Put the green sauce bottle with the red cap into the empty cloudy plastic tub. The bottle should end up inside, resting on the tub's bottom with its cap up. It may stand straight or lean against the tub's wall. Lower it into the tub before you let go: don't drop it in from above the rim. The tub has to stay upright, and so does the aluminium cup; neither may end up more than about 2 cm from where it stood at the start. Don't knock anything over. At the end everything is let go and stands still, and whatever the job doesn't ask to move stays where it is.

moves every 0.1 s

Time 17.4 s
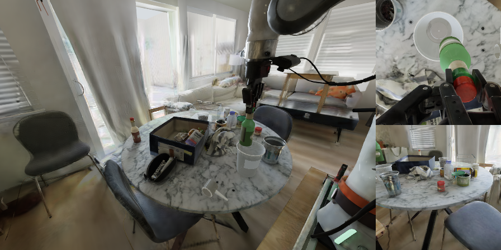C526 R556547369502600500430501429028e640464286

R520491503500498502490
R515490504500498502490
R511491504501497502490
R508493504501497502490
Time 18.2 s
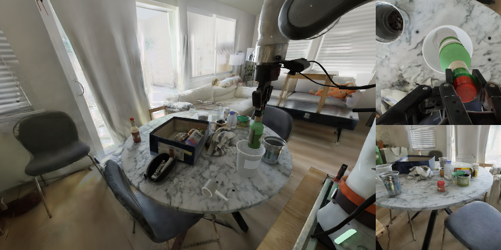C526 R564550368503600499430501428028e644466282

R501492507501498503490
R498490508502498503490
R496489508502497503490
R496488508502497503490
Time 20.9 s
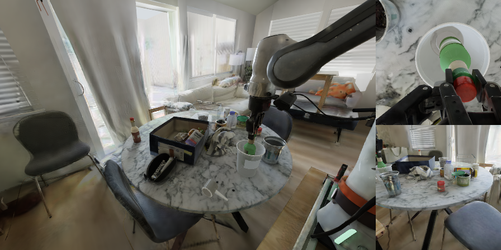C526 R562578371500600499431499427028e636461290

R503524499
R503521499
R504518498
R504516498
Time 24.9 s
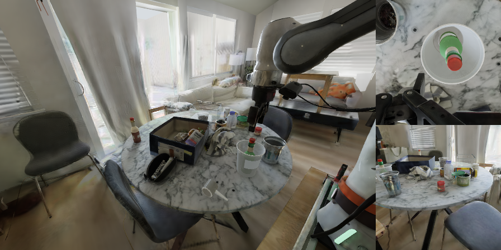C526 R563568371500600500432500427088e641464285

R498500500
hold
hold
hold
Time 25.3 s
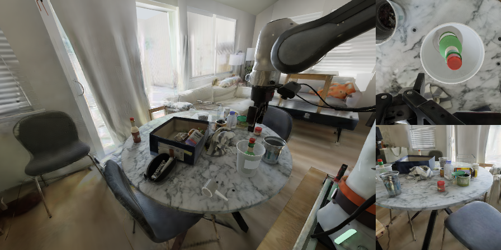C526 R563568371500600499431500427088e640464286

hold
hold
hold
hold
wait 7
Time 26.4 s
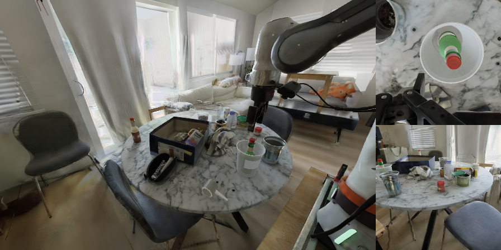C526 R563567371500600500432500427088e640464286

done
